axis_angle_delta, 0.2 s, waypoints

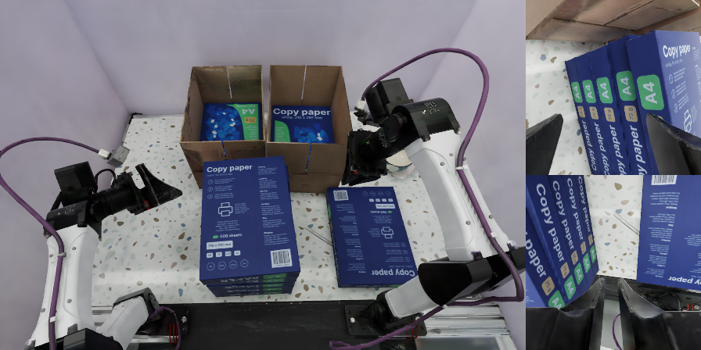R 274 -192 272, 27 25 -93, -2 -97 -26, 16. L 263 250 219, 66 -60 -46, -14 -70 70, 87. Camera -80 -1 851, 54 1 -84, 0 -100 -2

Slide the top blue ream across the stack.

right position: -2.6 4.3 0.2; rotation: 0.54 0.60 0.59 5.9
left position: -0.1 -0.9 1.3; rotation: -0.87 0.31 -0.39 10.0
